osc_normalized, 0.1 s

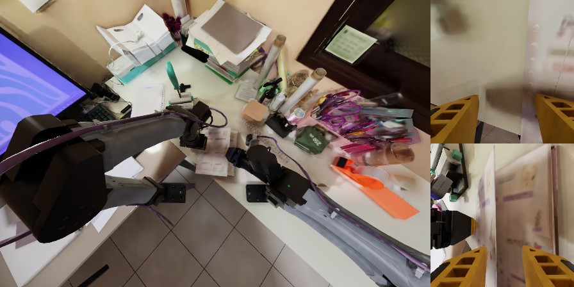R 165 -68 62, 54 53 -65, -9 -74 -67, 32. L 211 95 19, 0 2 -100, -16 -99 -2, 55. Camera 51 -2 561, 29 0 -96, 0 -100 0

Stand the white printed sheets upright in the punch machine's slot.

[0.004, 0.012, -0.012, -0.007, 0.002, -0.004, 0.34, 0.000, 0.000, 0.000, 0.000, 0.000, 0.000, -0.18]
